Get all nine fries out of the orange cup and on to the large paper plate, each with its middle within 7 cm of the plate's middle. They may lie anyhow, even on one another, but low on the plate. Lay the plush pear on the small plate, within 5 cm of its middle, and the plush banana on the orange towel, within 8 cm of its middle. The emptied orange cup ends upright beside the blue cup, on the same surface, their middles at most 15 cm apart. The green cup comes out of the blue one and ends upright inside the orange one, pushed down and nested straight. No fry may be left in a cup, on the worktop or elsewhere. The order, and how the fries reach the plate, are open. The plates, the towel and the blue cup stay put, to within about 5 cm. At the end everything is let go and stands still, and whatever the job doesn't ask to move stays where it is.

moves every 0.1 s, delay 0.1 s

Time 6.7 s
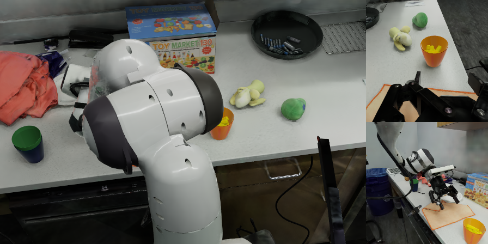C550 R497731447584554508507503400087e485624356

R506498512497498496500
R505497510498499497500
R504495509
R503494508
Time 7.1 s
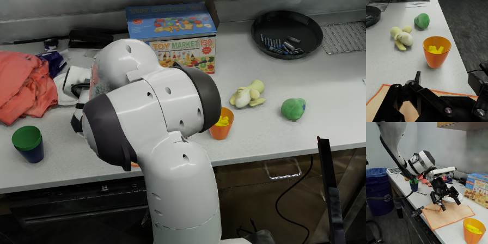C550 R498732448585552507508500400087e484625358

R503494508
R503494508
R503496506
R502498504
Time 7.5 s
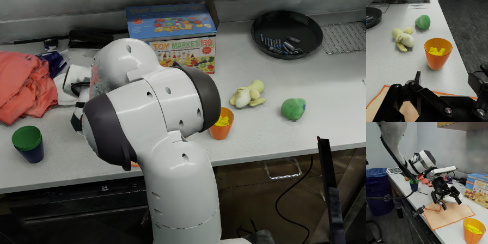C550 R498731449586551508509500400087e484625359

R501500502
hold
hold
hold
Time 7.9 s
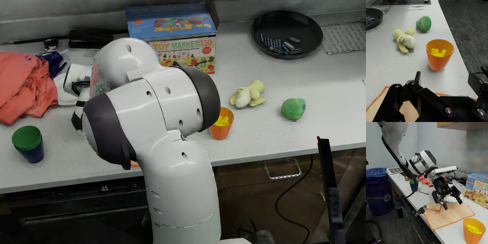C550 R499731450586550508509499400087e484626359

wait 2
R510504500
R521509501
R532516501
R538522500
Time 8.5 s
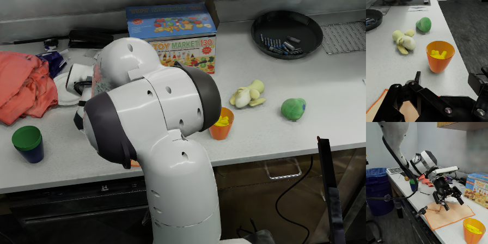C550 R502731450587549507508499400087e485626360

R539526500
R538527499
R535526499
R533525499502499502500
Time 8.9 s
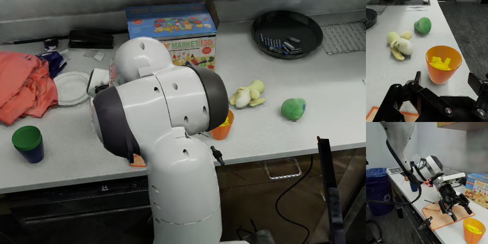C550 R514737452587549506508497400087e488627362

R526522499502499502500
R520519498503499502500
R513516498503499503500
R508513498503500503500
